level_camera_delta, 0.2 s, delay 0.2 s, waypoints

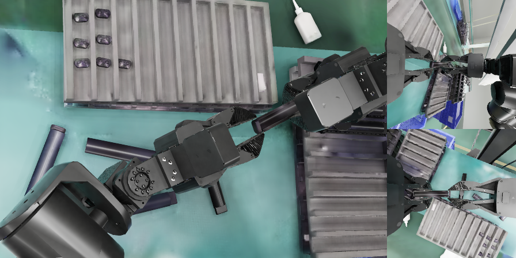R 402 642 173, -4 100 -1, -47 -1 88, 20. L 336 642 139, 86 30 40, 43 -1 -90, 21. Camera 748, 34 92 19, 94 -35 0

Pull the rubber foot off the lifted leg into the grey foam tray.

R530502518502505496480 L482506500500497502493
